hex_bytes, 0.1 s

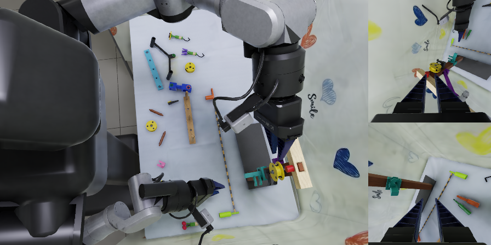R 118 819 -5, 82 57 3, -49 72 -49, 33. L 204 518 75, 14 70 -70, -25 71 66, 23. Camera 970, 0 96 27, 100 0 0

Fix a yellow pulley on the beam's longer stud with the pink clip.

7688AD7A880E734950AAF8758F57948017C96DEB5A
